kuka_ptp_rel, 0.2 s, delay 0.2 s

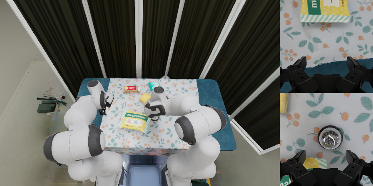R joints -3 7 25 -143 -3 150 3, 437 -65 98, 0 3 -100, -41 -91 -3, 85. L joints -3 -15 13 -151 -3 136 68, 403 304 184, 0 -10 -100, -98 20 -2, 85. Camera -155 23 1248, 56 3 -83, 5 -100 0

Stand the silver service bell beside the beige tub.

R: PTP_REL {A1 -0.04, A2 -0.11, A3 0.07, A4 -0.08, A5 0.26, A6 -0.01, A7 -0.21}
R: GRIP(85.0)
L: PTP_REL {A1 -0.03, A2 0.01, A3 0.09, A4 -0.04, A5 0.14, A6 0.07, A7 -0.25}
L: GRIP(85.0)
